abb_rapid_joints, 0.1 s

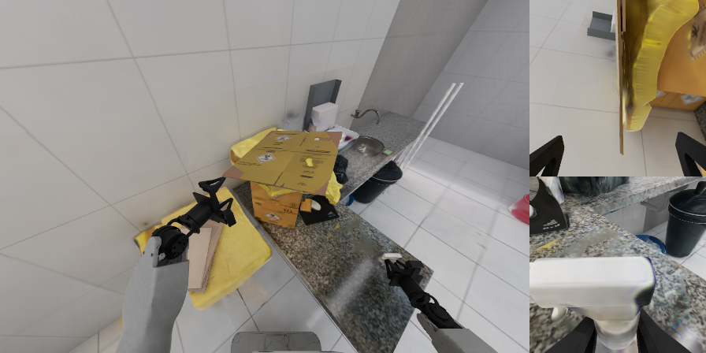R joints 41 -37 -9 102 -39 6 -3, 393 -487 85, 93 -6 -35, -6 -100 0, 30. L joints -13 16 7 -133 -49 -13 39, 503 190 428, 86 -50 -8, -17 -13 -98, 89. Torso joints -255. Base. Camera 155 60 830, 72 0 -70, 0 -100 0
T_ROB_R: MoveAbsJ [41.1,-37.1,-8.5,101.7,-39.0,6.0,-3.5], vmax, fine, tool0;
T_ROB_R: g_MoveTo 29.5;
T_ROB_L: MoveAbsJ [-13.4,15.7,7.2,-133.2,-49.4,-13.3,39.1], vmax, fine, tool0;
T_ROB_L: g_MoveTo 88.6;
Set_torso [-255.0];
Set_base [0.0,0.0,0.0];

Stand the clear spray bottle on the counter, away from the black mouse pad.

T_ROB_R: MoveAbsJ [41.0,-37.1,-8.5,101.8,-38.9,5.9,-3.5], vmax, fine, tool0;
T_ROB_R: g_MoveTo 61.1;
T_ROB_L: g_MoveTo 90.0;
Set_base [-0.2,0.1,0.0];
